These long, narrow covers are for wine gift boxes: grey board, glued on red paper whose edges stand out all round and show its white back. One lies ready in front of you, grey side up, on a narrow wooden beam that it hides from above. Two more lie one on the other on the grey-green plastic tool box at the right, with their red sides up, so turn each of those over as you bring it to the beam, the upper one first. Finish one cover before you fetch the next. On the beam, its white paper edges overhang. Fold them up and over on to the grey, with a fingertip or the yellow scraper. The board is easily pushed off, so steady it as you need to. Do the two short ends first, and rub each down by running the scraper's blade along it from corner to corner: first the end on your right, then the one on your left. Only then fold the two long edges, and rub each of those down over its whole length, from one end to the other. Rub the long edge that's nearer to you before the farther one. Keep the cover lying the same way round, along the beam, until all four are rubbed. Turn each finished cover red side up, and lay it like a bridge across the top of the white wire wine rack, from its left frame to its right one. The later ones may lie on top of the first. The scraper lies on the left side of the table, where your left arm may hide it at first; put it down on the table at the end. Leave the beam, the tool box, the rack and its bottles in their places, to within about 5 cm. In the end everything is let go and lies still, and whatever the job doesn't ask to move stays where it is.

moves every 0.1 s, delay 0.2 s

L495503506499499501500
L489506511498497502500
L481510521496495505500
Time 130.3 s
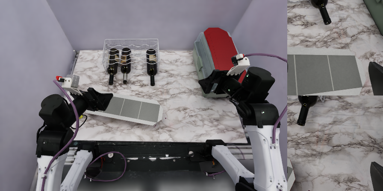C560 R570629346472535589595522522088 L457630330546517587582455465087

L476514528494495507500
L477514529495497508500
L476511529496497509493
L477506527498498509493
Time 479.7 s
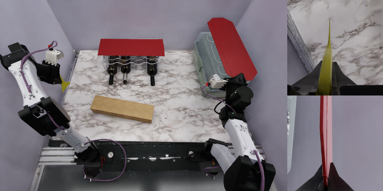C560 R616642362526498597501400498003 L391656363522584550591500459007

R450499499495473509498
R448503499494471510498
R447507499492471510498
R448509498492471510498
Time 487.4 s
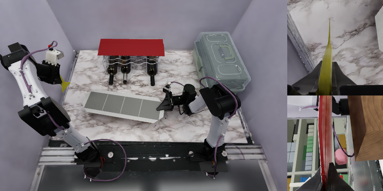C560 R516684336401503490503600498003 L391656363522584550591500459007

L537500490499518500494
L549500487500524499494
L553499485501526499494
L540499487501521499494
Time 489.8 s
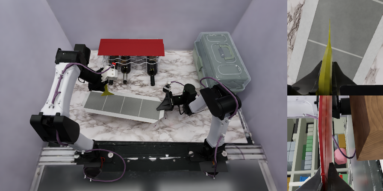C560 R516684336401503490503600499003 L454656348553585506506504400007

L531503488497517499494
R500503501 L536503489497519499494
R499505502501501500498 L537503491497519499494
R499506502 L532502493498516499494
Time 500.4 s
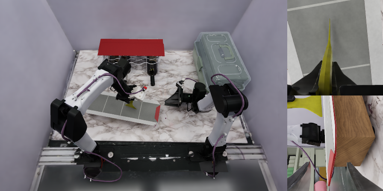C560 R531692350401506513508599513038 L484674338546586480462499407007

R493499505508496502500 L544481507512498493494
R485497506506497501500 L545481508512498493494
R479496507504498501500 L545481510512497492494
R473497507 L546481511512497492494
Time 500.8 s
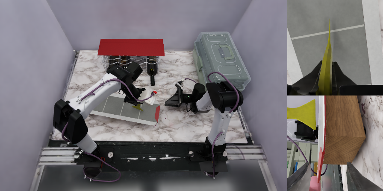C560 R530693350401505511507598519038 L494674336546587484461504408007

R470498509 L547481511513497492494
R471500511 L549480511513498491494
R471500512 L550479511513498491494
R476501511 L548478511512498491494
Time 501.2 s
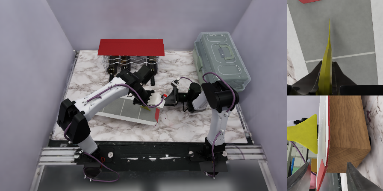C560 R523693350400504508506598521038 L505675335546588491461511409007

R481501510 L544477512512498491494
R487500509 L538477511511498491494
R491499508 L533477511510499491494
R493498507 L530476510509499491494
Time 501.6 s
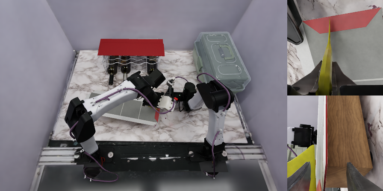C560 R517693352400505508506598520038 L516676335547588497461517410007

R494498506 L528476510508499491494
R494499505 L526476509507500491494
R495499503 L524476508507500491494
R497500502 L521476508507500491494
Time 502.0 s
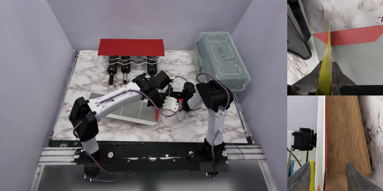C560 R516693353401504509506598520038 L521676335547588500462521410007

L521476507507500491494
L522475507506500491494
L523476507506501491494
L521476507506501491494
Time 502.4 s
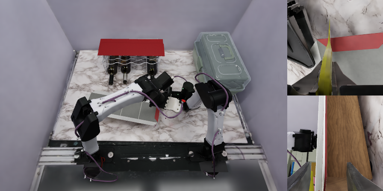C560 R516693353401504509506598520038 L523676335547588502462523410007

L517476507505501491494
L515475507505500491494
L514475507505500491494
L514475507505501491494
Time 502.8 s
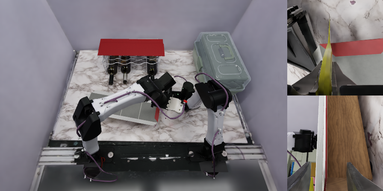C560 R516693353401504509506598520038 L524676335548588503462524411007

L514476506505501491494
L513477505504501492494
L509483503503501494494
L505488500501501496494
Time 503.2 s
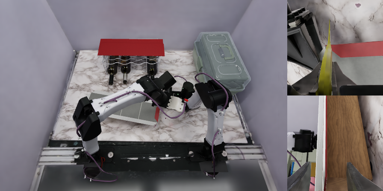C560 R516693353401504509506598520038 L527673337551586506463528411007

L502494498
L500496497
L500496497
L500496497
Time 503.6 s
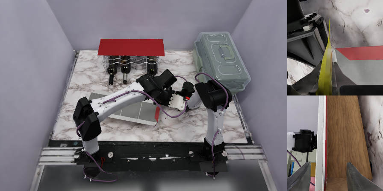C560 R516693353401504509506598520038 L528671338553584507464530412007

L500496498
L499497498
L499497499
L499498499
hold
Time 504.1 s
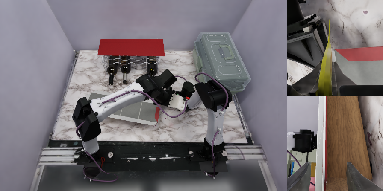C560 R516693353401504509506598520038 L528670337554584506464530412007

hold
L499502500
L499502500
L499502500
L499502500
L499502500
L499502500
hold
R499497499500500500488
R497494498500500500488
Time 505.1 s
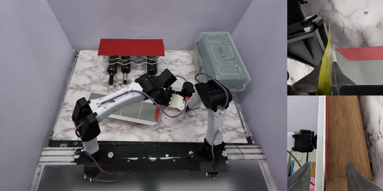C560 R516693353401504509506598520038 L528670337555583506464530412007

R497494498500500500464 L498506500
R497494498500500500473 L497510499
R497494497500500500483 L497514499
R498498497 L498519499
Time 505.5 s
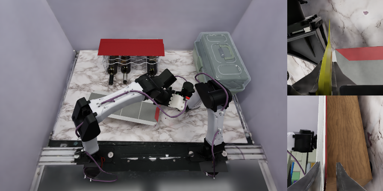C560 R515692353400503509505598521002 L528670337555583506464530412007

R498500497 L499519500
R498500498 L501518501
R498500498 L500519501501500500494
R498501498 L499520500500500501494
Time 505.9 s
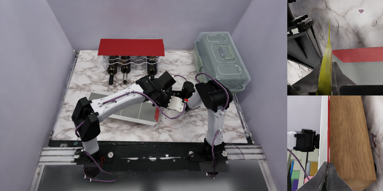C560 R515691353400503509505598522002 L527675336553585505463528411007

R500501498 L498518498499500501494
R501501498 L498517497498500502494
R501501498 L497516492497500502494
L497516487496501502494
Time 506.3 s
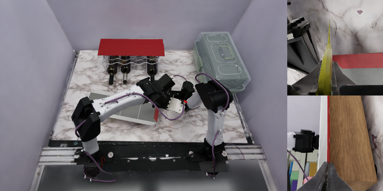C560 R515691353401504509506597522002 L527677336553584505463528411007

L495515476496501502494
L492515466496500503494
L490515458495500503494
L487515457495499504494
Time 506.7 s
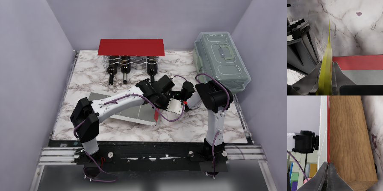C560 R515691353401504510506597521002 L527678333555584505462529412007

L486515461496497504494
L485515464497496504494
L485515465497496505494
L485515466498496505494
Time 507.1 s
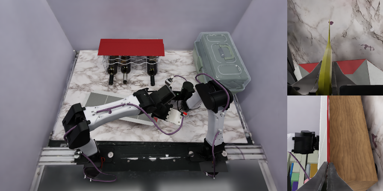C560 R515691353401504510506598521002 L526677320555583501460528413007

L486515472498495505494
L487514477499495505494
L488514484499495505494
L489514489499495505494
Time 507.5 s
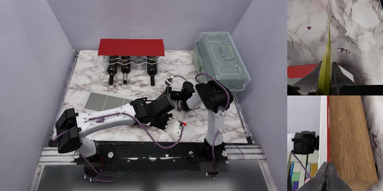C560 R515691353401504510506598521002 L524677309555584500459527413007

L490512495500495504494
L492508499502495502494
L494494503504495500494
L497482506506496499494
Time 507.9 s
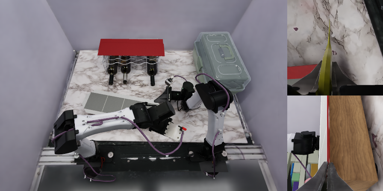C560 R515691353401504510506598521002 L522679306553585499460525412007

L497477507506496499494
L498474507505496499494
L488472510503494500494
L477472512501492500494
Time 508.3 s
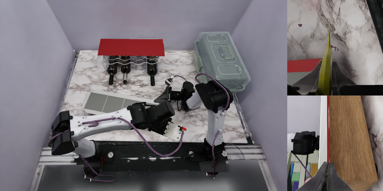C560 R515691353401504510506598521002 L522673306555583503462528412007

R500500500500500500537 L463480516499489501494
R500500500500500500537 L455487520498487500494
R500500501500500500531 L452495521497486501494
R500498502 L450507517495487502494
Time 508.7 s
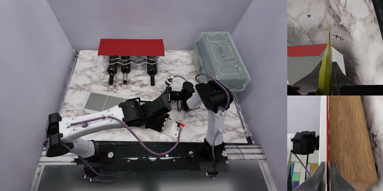C560 R515692353401505510506598519036 L516664309558581507468530410007

R500498502 L451515514493488504494
R500498502 L451517514493488504494
R500498502 L465515509494491503494
R502498502 L466513508494492502494
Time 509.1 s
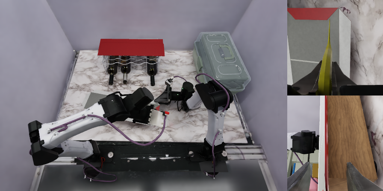C560 R515692352401505510507598519038 L501662316558581513482528406007

R505498502 L464513509494493502494
R507498501 L456514513493491502494
R506498500 L466514509495494503494
R512499501 L467513507495495502494
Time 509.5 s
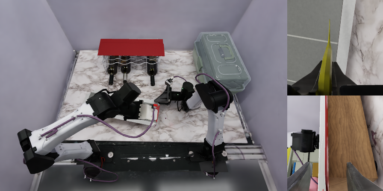C560 R515692352400505509506598519038 L490662320557580516493524403007

R517500500 L466514507494495502494
R522500500 L457515511493493502494
R517500499 L466514507494495502494
R517498498503500501500 L468514504494497502494
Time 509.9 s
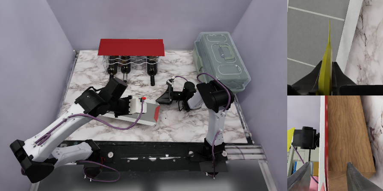C560 R519692353401505509506598517038 L479662324556580520504522403007

R518497496503499501500 L467515504493497501494
R523496496504499500500 L459515508492494500494
R518496498504500500500 L468514505493496501494
R514487497504499500494 L471513503493498500494
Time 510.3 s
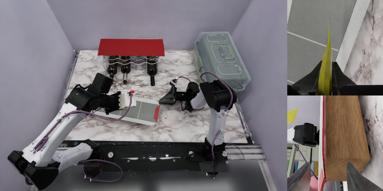C560 R524693353401504510506598517038 L467662329555580524514520403007

R510478495504499500494 L470512504493498499494
R511471494504499500495 L461511509492495499494
R509476496503500500500 L471510507493497499494
R505478495501501498493 L474508507494498498494
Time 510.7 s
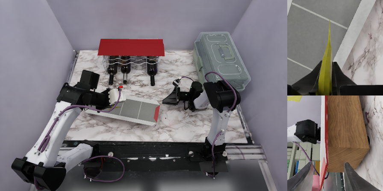C560 R528689352401504510506598519033 L456664331553581526523516404007

R500480494497501495493 L472505508494498497494
R498476492496502494494 L463504512494495497494
R498480495498503495500 L472504509495497497494
R496491497496505492500 L474506507494498497494
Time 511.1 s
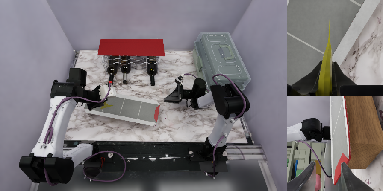C560 R529682351401506510508598519026 L445664335551582528532512406007

R493501497493506488500 L472505507494497496494
R490501496492507485500 L464504511494494496494
R491497499496506488500 L472505509494496496494
R492497500497506487494 L474506507494497496494
